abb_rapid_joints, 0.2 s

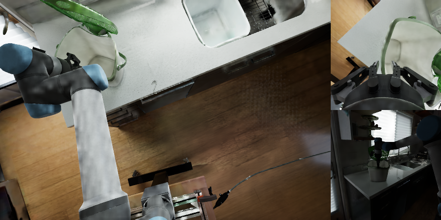R joints -175 -65 82 -116 -97 -52, 682 159 219, 17 -12 -98, 81 -54 21, 41. Camera 360 -129 919, 12 -3 -99, -25 -97 0
MoveAbsJ [-175.3,-64.9,81.8,-115.9,-97.5,-52.0], vmax, fine, tool0;
g_MoveTo 40.7;

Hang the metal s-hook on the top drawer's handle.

MoveAbsJ [-174.9,-66.3,80.2,-113.2,-97.6,-51.7], vmax, fine, tool0;
